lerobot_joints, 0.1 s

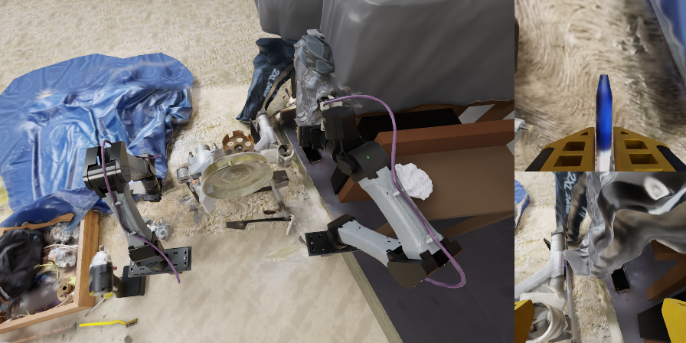R joints 23 53 66 -48 19 13, 272 -254 507, 84 0 -55, 0 -100 1, 93. L joints 10 125 53 -18 -11 -79, 299 393 85, -2 20 -98, 100 -2 -2, 9. Camera -173 -31 1107, 47 -3 -88, -11 -99 -2
{"right_j1.pos": 23.1, "right_j2.pos": 52.9, "right_j3.pos": 65.6, "right_j4.pos": -48.3, "right_j5.pos": 19.2, "right_j6.pos": 12.6, "right_grip.pos": 100, "left_j1.pos": 9.7, "left_j2.pos": 124.6, "left_j3.pos": 53.2, "left_j4.pos": -17.6, "left_j5.pos": -11.5, "left_j6.pos": -79.2, "left_grip.pos": 10}

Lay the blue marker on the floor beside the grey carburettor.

{"right_j1.pos": 23.1, "right_j2.pos": 52.9, "right_j3.pos": 65.6, "right_j4.pos": -48.3, "right_j5.pos": 19.2, "right_j6.pos": 12.6, "right_grip.pos": 100, "left_j1.pos": 7.7, "left_j2.pos": 131.7, "left_j3.pos": 53.6, "left_j4.pos": -11.0, "left_j5.pos": -14.5, "left_j6.pos": -83.8, "left_grip.pos": 0}
